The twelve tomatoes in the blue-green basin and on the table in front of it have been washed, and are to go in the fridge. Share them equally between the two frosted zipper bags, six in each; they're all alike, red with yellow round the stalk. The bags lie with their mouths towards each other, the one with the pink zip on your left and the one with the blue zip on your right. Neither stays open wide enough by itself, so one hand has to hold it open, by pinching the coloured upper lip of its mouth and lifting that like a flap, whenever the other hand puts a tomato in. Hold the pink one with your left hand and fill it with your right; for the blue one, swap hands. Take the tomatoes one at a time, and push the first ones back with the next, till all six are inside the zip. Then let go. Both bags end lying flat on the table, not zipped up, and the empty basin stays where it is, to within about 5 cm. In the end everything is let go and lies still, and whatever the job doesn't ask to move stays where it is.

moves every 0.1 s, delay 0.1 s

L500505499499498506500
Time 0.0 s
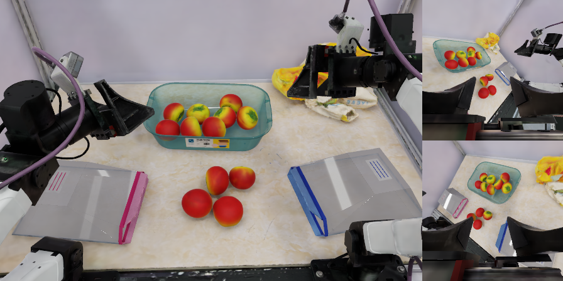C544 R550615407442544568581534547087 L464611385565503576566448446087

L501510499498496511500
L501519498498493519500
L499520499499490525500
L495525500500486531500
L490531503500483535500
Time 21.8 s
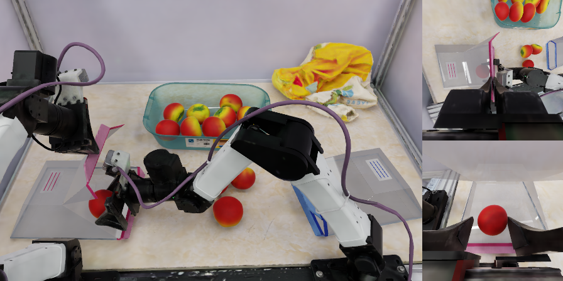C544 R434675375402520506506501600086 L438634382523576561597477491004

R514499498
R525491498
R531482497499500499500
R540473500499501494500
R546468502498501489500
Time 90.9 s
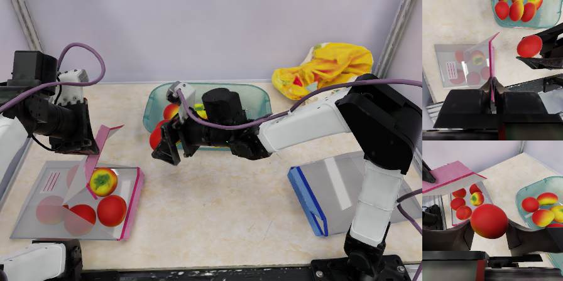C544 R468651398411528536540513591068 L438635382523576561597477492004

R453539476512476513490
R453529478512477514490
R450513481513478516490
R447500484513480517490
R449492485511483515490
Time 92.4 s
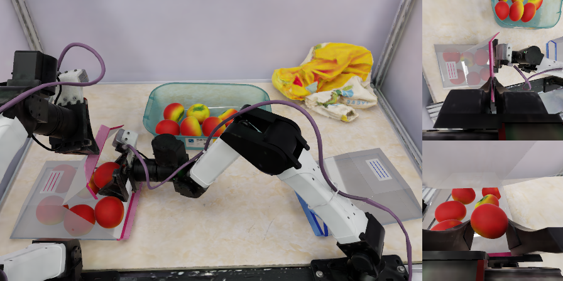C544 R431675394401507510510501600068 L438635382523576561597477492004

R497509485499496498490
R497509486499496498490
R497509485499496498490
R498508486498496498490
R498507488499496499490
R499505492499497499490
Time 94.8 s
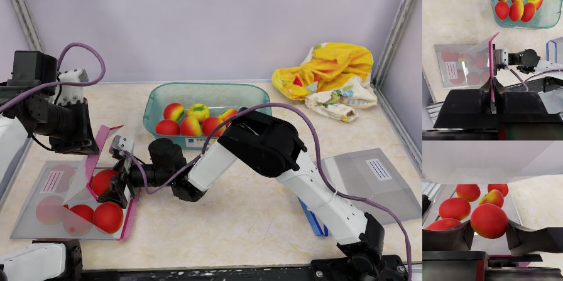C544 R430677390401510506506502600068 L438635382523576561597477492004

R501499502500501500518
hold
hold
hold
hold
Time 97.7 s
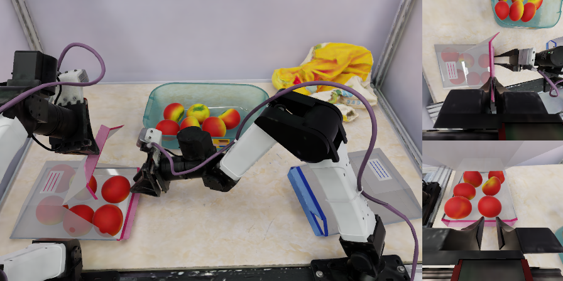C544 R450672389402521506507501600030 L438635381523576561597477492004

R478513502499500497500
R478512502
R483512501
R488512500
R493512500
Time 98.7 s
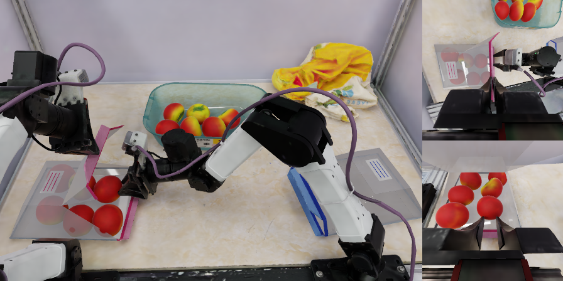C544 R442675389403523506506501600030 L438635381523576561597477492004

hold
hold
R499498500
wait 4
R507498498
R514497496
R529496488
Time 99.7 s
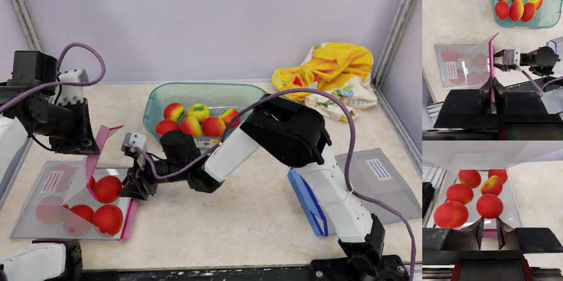C544 R442676389403524506507502600030 L438635381523576561597477492004

R543494480
R539484466501500503500
R528481455502500504500
R510482451502500504500
R499484450502500505500
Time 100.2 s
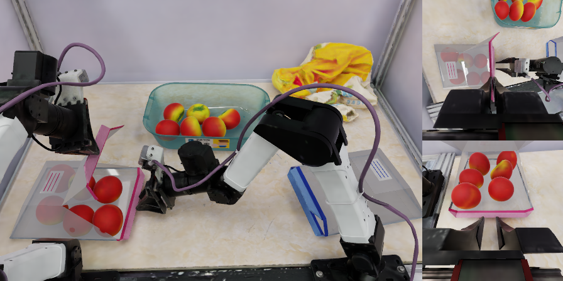C544 R454679380404528505506503600030 L438635381523576561597477492004

R489484470501502505500
R486486489501505505500
R486487504501506505500
R484488511501505505500
R484493510500504503500
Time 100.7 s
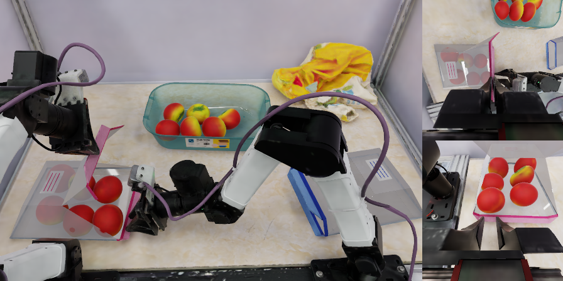C544 R450677365403526503503501600030 L438635381523576561597477492004

R486498507500503502500
R487500505
R487500505
R487500506
R487499505
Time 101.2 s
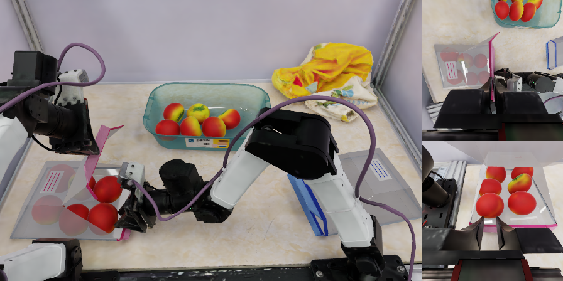C544 R444676367403524505505500600030 L438635381523576561597477492004

R491499504
R496499503
R500499502
R501500502
R501500502
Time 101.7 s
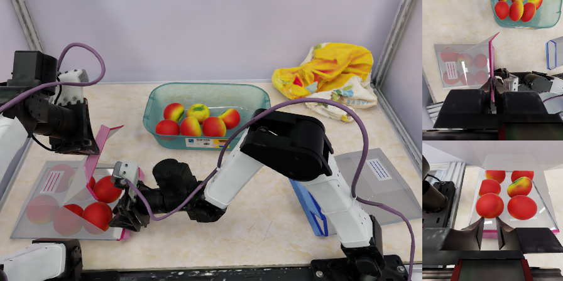C544 R440676367403523505505500600030 L438635381523576561597477492004

R501500502
hold
hold
hold
R507497501500504497500
R514495501501508494500
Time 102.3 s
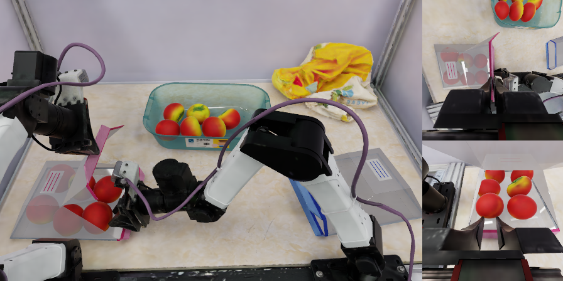C544 R441676368403524506506501600030 L438635381523576561597477492004

R529489499503513490500
R542480497504516488500
R559473499505519485500 L500502500
R568472504506522484500 L501504499500500502497
R579483510506526479500 L504508498500500503497
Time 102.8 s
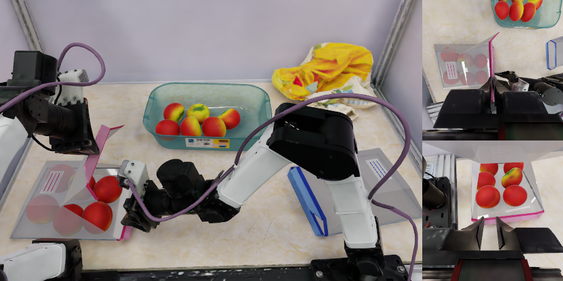C544 R451671366408534521521496598030 L438635381523576561597477492004

R586496512505528476500 L505511497501499505497
R590506513505530472500 L506515496501499507497
R595512513505532470500 L504517496501498509497
R597513514505533468500 L503517498501497512497
R601512514506534467500 L501517499501496513497
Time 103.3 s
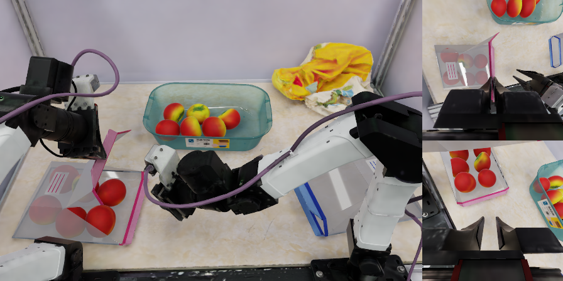C544 R473662370426547548546483587030 L442636380522576561597481488004

R603511515506535466500 L499518500502495516497
R603507515507535467500 L496520500502494518497
R600500515508535469500 L495524500502494522497
R598493515509534471500 L495528501501494524497
R597490514509533472504 L494531501501494527497
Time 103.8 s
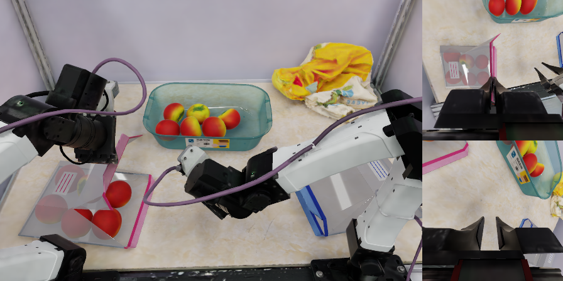C544 R506665375473562573566457561030 L449639379514576564599493486003

R597490514509532472500 L492533502501493529497
R591492513509531473505 L490535501501494530497
R585494512509529472500 L488537501502494531497
R572498509508526474500 L485536500502494531497
R562499507508523476500 L483537499502494531497
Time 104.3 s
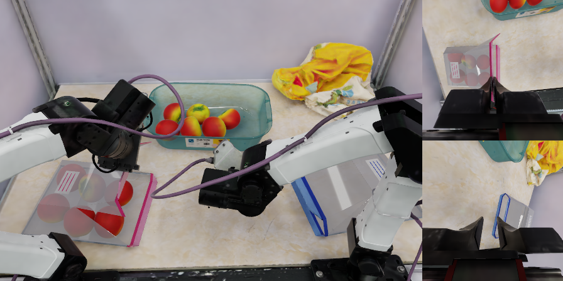C544 R532665379517558579569435533035 L455645379499575566598513486004

R547500505508519479500 L479533499502493529497
R536501504507517481500 L477530498501494526497
R524497503506511486500 L474525498501494522531
R519492503505506490500 L472520497500494519531
R516487503504503493500 L470516497500495518526
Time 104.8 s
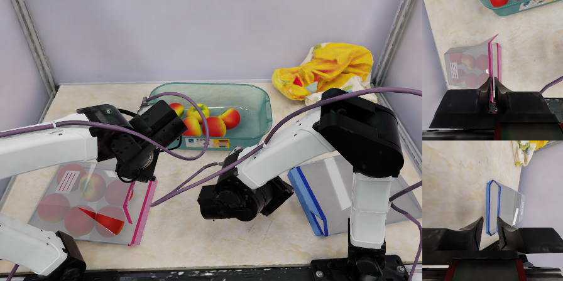C544 R543671380544549575562423515035 L459651380489574567596525488020

R515486503503501493500 L465512495499497520500
R514487503502501493500 L463512494499498522500
R514487503501500492500 L462513493498499523500
R512488502501500493500 L463510494498499523500
R509491501500500494500 L470498495498501520500
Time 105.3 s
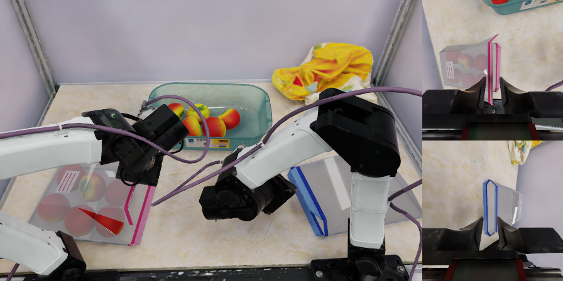C544 R545669381546546576560421511035 L459654379487574566596525491034

R506493500500500496500 L479486496497504516500
R503496500 L491468499495508512500
R501498500 L502453502494511508500
L509445519491514506540
L507448531488515506540
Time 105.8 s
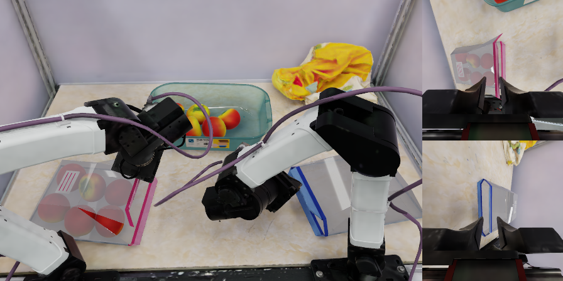C544 R547667381549543576556418511035 L457650379483575564593534485034

L502460547485517507540
R499502500 L502471554483521507514
R499502499 L503486558482525506510
R499502499 L505496559481527504500
R499502499 L507511557482528502500
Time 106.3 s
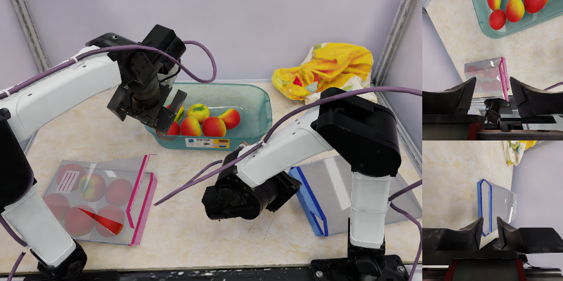C544 R547667381548543576556418511035 L461635404492583555589531466086

L508521555482528501500
L508531550483528500500
L509535548484527499500
L508534541485525498500
L507531536485523498500
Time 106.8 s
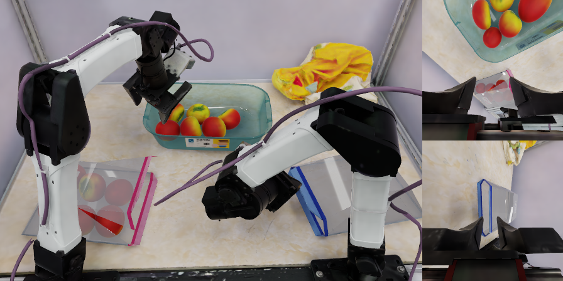C544 R547667381548543576556418511035 L462648429504593537577521439086

L506525528486521498500
L504521522487520498500
L501515511488517499500
L499511504488515499500
L497503496490511499500
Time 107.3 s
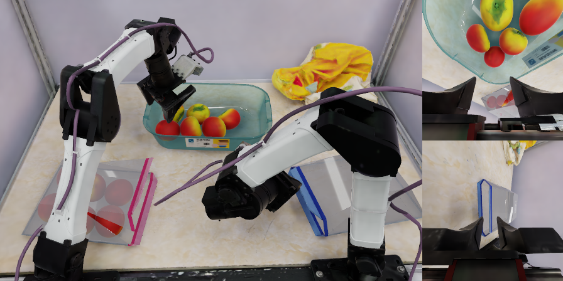C544 R547667381548543576556418511035 L465660444512596524563511423086

L496498490492508499500
L495495485493505500500
L495493487495503500500
L496493489496502500500
L496492491497502500500
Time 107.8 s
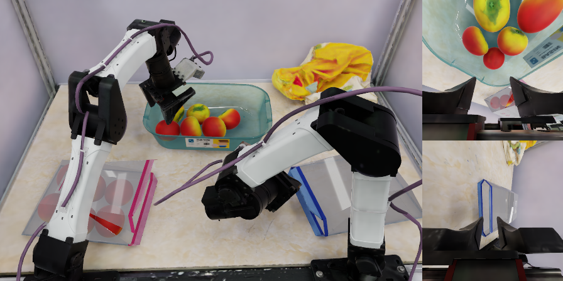C544 R547667382548543576557418510035 L465662444514597518558507419086

L497492493498502500500
L497493495
L498495498
L499497499
L500496499
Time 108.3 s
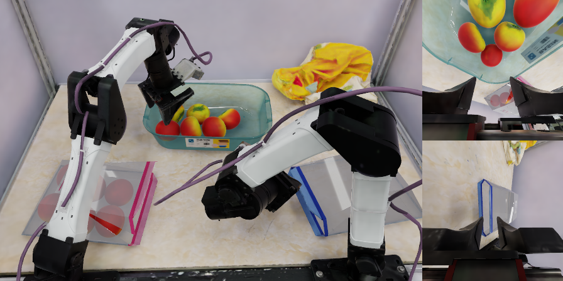C544 R547667381548543576557418511035 L464661442514598515556504418086

L501497500
L501497500
L501497501
L501497501
L501497501
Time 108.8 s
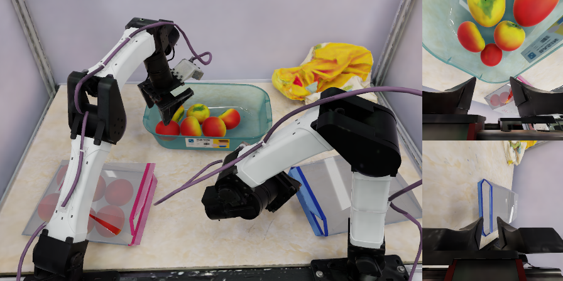C544 R547667381548544576557418511035 L464662442514598515556504418086

L501497501
L500497501
L501497501
L501498501
L500499500
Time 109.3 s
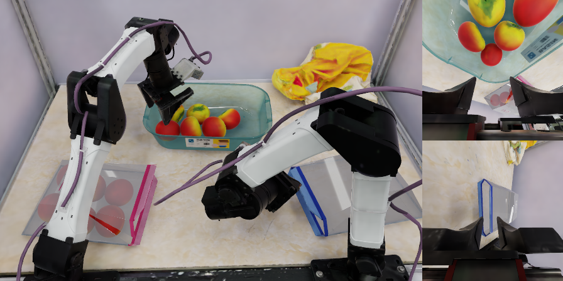C544 R547667381548544576557418511035 L464661442514598515556504418086

hold
hold
hold
L500503500
L500504500
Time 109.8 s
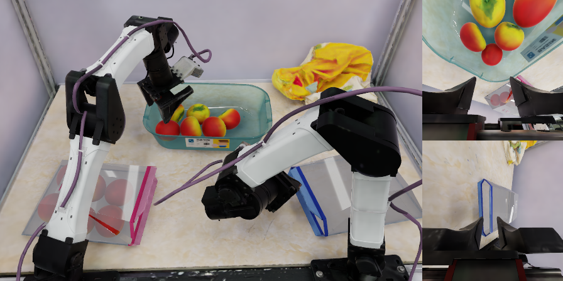C544 R547667381548544576557418511035 L464660442515598516556505418086

L500503500
L500503500
L500503500
L500503500
L500503500
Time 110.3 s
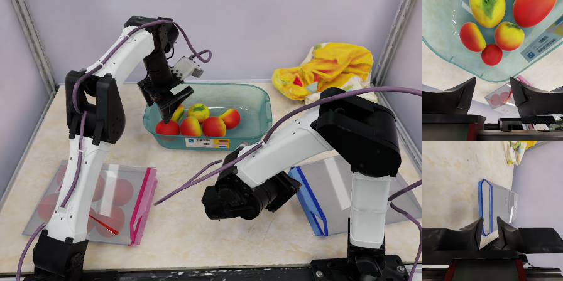C544 R547667381548544576557418511035 L464660442515598516556505418086

L500502500
L500503500
L500503500
L500502500
L500502500
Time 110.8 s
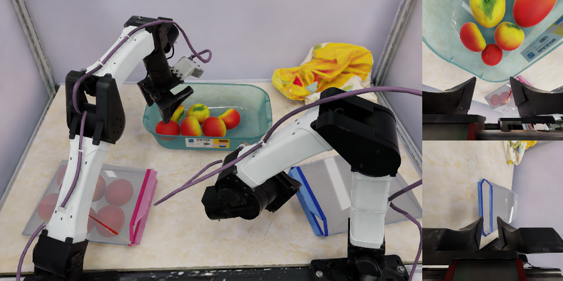C544 R547667381548544576557418511035 L464660442515598516556505418086

L500502500
L500502500
L500502500
L500502500
L500502500
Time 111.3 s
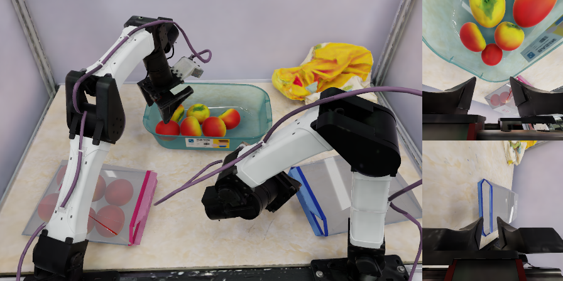C544 R547667381548544576557418511035 L464660442515598516556505418086

L500502500
L500502500
hold
hold
hold
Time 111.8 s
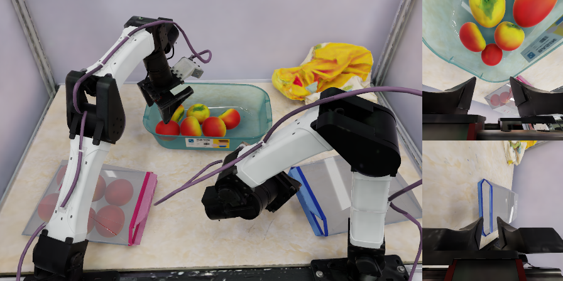C544 R547667381548544576557418511035 L464660442515598516556505418086

hold
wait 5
R503502501 L502508503503500499491
R506505501 L505516507506500499491
R510507501 L507526508507500499493
R513509501 L508522513510500498500
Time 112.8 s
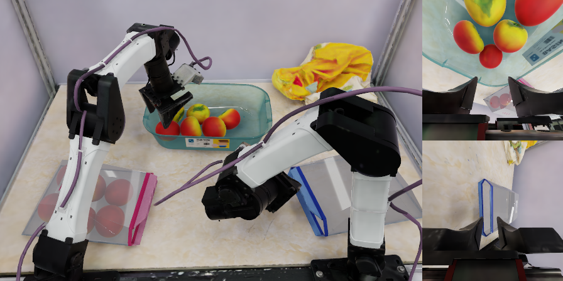C544 R547668381548544576557419511035 L464667442514598514556504417077

R514509503 L509517516511500497500
R513508504 L508515517510499497500
R511506505501499502495 L506511516509499497500
R509504505502499503495 L505511513507499498500
R506503505502498502494 L504512510505499499500
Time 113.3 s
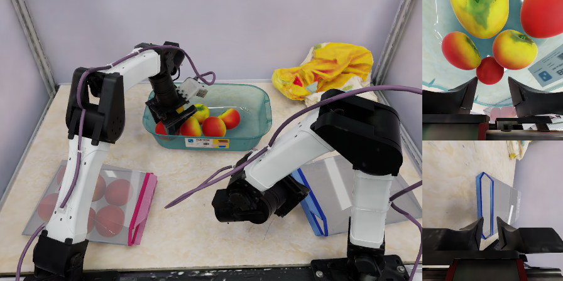C544 R553673381550544574556418511033 L467678444515597518555507417077

R506502505502498502500 L503514507504499499500
R505501505502498501500 L501514505
R505499506503498501500 L500516503
R502497505503498501500 L499512501
R501496505503498501500 L499510500
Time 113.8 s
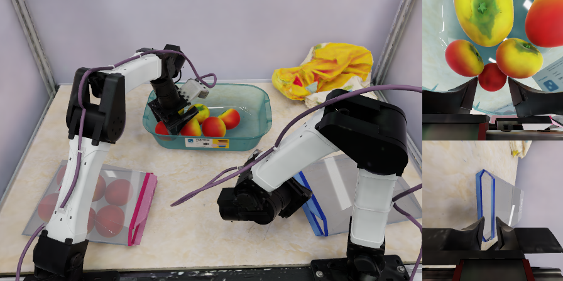C544 R555675382550546574557419512029 L468680447516596522555510417077

R500495505503498500500 L499509499
R501495505503498500500 L498509499
R501494504503498500500 L498509498
R501495504503498500500 L498509498
R500495503 L498508498
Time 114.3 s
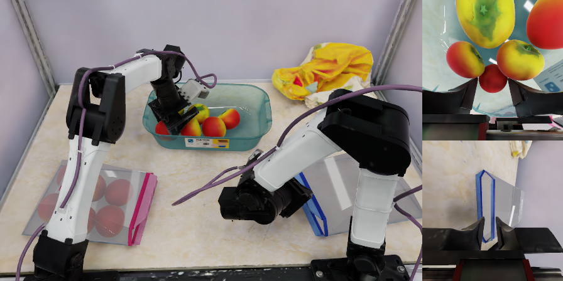C544 R555675382549545574558419511029 L468681447517596523555510417077

R500498502 L498505498
R500499501501500499470 L497502499499499501460
R501500500500500500470 L497502499499499501460
R500501500500500500481 L498502499499499500460
L498501499499499500460
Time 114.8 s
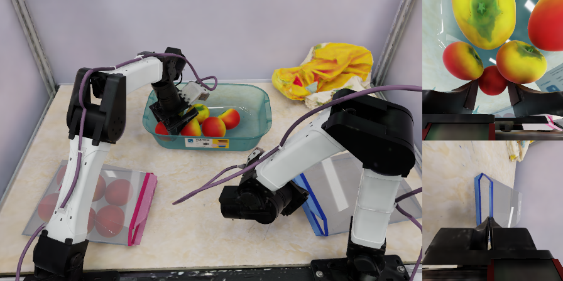C544 R555673383548544576557418511003 L468682447516596523556511418068

L498501499499500500460
L498501499
L498501499
L498501499
L499501499
L499501499
L499501499
L499501498
L499501499
L499501498
L499501499
L499501498
L499501499
L499501499
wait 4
R501499500499501502497
R501498500499501504497
R501494500498500507497 L499494499
R499490499498500511497 L498487498
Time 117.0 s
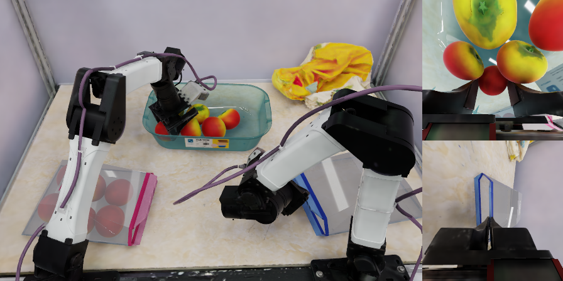C544 R556673383548544576557418511003 L468682447516596523556511418068

R496485499497500514497 L497472496501501496490
R494483499496500516497 L497457494502502492490
R495481499496500518497 L503437491504503488490
R495479499495500520497 L509417489506504484490
R497476499495500522497 L519401489510505481490
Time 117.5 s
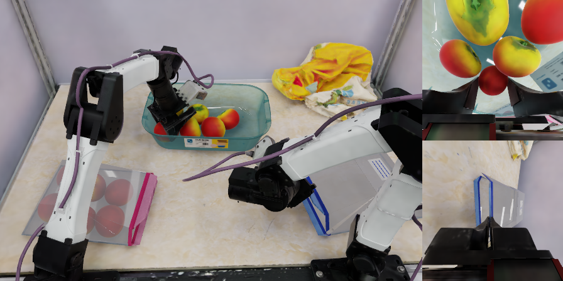C544 R556667383541553575569429512003 L467680444521596518555504416068

R497474499494499524497 L531392491514507478490
R498471499494499527497 L546392490517508474490
R498468499493498530497 L557396487518509471490
R498466500493497531497 L567407480518510469490
R496465500493496532497 L577417473517511467490
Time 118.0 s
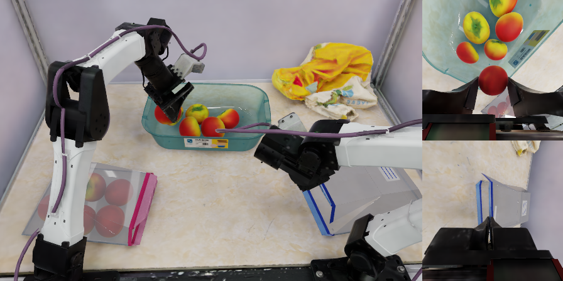C544 R560657384526565571586451513003 L473656439539590522552498415068

R495468500493495530497 L584430468517511466490
R495471499493493529497 L588437469518510464490
R494475499494492527497 L589441472519509463490
R493476498495491526497 L589440475521509462490
R491479498496490524496 L590438477522509461490
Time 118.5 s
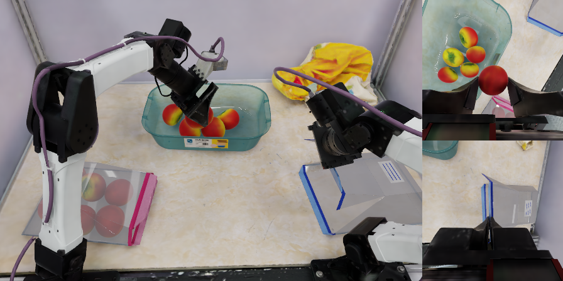C544 R566647385507573568598481510004 L496650424562576521542491410068

R491480498496490522496 L590437477523509460490
R490481497497489521496 L589439475522508461490
R490482497497489520496 L588440474522508461490
R490484495497489519496 L586444473521508462490
R490485495497489519496 L584447474520507463490
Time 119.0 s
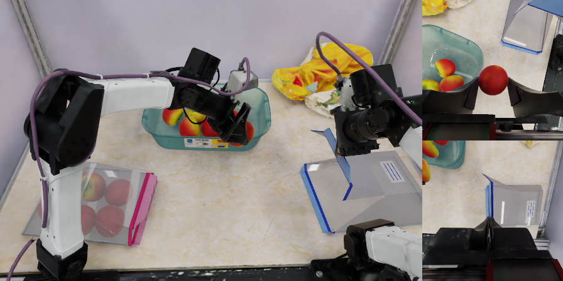C544 R570642386493575566600501509004 L522653412580556521532490406068

R490485495497489517496 L580457477519506466490
R490484495497489516496 L576472480517504470490
R490484495498489514496 L565490483514502476490
R491484495498489513496 L557497484512501480490
R490484495499489512496 L551494488511500481490
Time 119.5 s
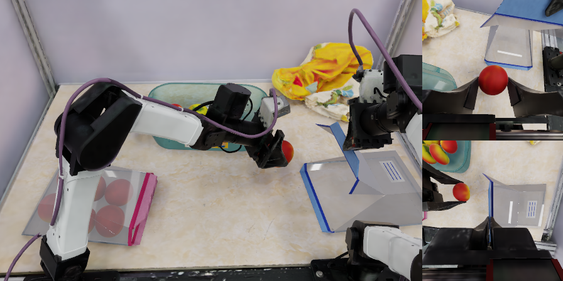C544 R574638387483575564599515509004 L545662401590539518523493403068

R490484495499489511496 L549487492511500480490
R487486495500489509496 L549479494512500479490
R485488495501490507496 L550473496512500479490
R483490495501490506496 L553463498512501478490
R483490496501491506496 L555458499511501478490
